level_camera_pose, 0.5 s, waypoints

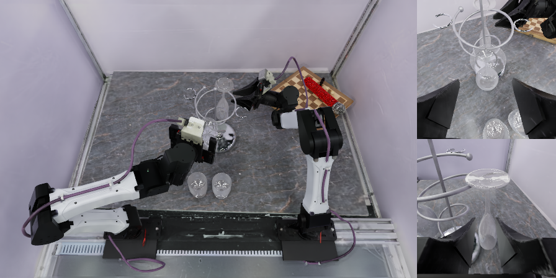R 82 764 624, -97 -15 19, 19 -4 98, 35. L -47 697 403, 33 24 91, 94 3 -35, 89. Camera 952, -2 87 50, 100 3 0
R521691406403485519519496598035 L488674351533524591594503465089

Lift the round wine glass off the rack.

R508693409403486519519500598035 L495679364534526590593504463090
